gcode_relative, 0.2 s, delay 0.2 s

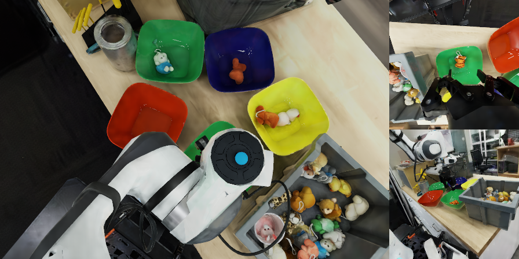R 457 -51 161, 0 2 -100, 32 95 1, 77. Camera 394 -31 863, 15 11 -98, 58 -82 0

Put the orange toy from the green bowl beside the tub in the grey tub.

G91 G1 X0.0 Y0.4 Z-7.6 A0.0 B0.0 C0.0 S76.7
